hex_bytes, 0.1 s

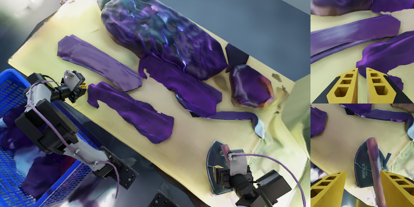R 269 733 -46, -2 90 43, 100 -2 8, 61. L -329 824 311, 56 65 51, 66 2 -75, 11. Camera 888, 0 96 26, 100 0 0

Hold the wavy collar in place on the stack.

7C48427E98107FE7DE57D7F67F680D7DC81981FE5E
